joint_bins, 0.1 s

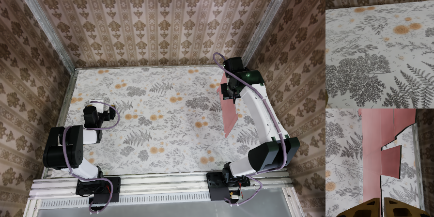R joints 7 84 90 -72 22 4, 330 -326 262, 41 -33 -85, -10 -94 31, 1. L joints 3 91 23 45 2 5, 393 321 84, 91 2 -41, -1 -100 -6, 93. Camera -146 25 935, 52 -3 -86, -5 -100 1

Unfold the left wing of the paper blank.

128 128 128 128 128 128 0 128 128 128 128 128 128 255
